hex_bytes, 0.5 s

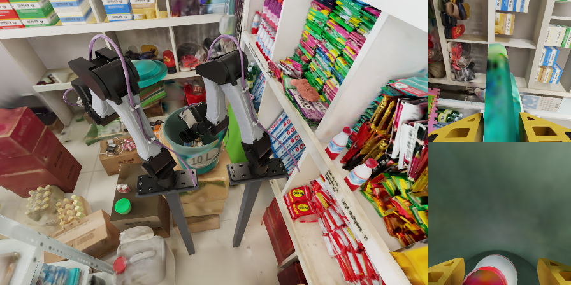R -127 689 656, -61 66 45, 60 0 80, 54. L -426 460 714, -12 7 99, -10 -99 6, 23. Camera 638, 0 76 65, 100 0 0

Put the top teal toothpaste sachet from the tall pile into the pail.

87A8027887FF80E7FE67B800800800800800800FFF
